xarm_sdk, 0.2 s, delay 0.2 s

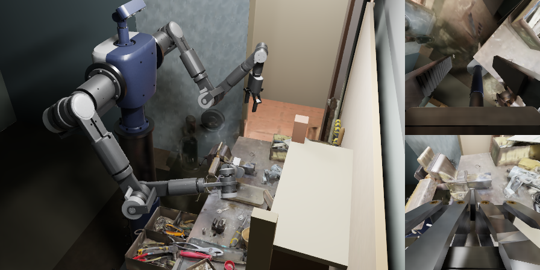R 493 10 97, -7 79 -61, 100 2 -9, 0. L 443 429 182, -11 5 -99, 67 -73 -11, 74. Camera 782 -1242 1161, -28 78 -56, 94 34 0
right.set_servo_cartesian([493.2, 10.1, 97.3, -171.7, -51.6, 84.8])
right.set_gripper_position(0)
left.set_servo_cartesian([442.8, 429.4, 182.2, -173.8, 2.5, 42.8])
left.set_gripper_position(839)

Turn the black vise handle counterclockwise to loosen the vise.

right.set_servo_cartesian([480.9, -127.3, 70.3, -178.5, -51.2, 91.1])
left.set_servo_cartesian([443.1, 429.4, 182.1, -173.8, 2.5, 42.8])
